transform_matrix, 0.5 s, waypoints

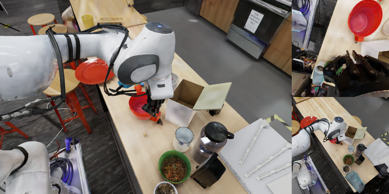R 455 46 166, -1 -2 -100, 90 44 -1, 19. Camera 250 -289 697, 29 60 -75, 90 -44 0
matrix: -0.439 0.899 -0.007 0.455 0.898 0.439 -0.018 0.046 -0.013 -0.014 -1.000 0.166; gripper: 0.019

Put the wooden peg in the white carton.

matrix: -0.415 0.910 0.000 0.415 0.910 0.415 -0.003 0.056 -0.003 -0.001 -1.000 0.072; gripper: 0.024
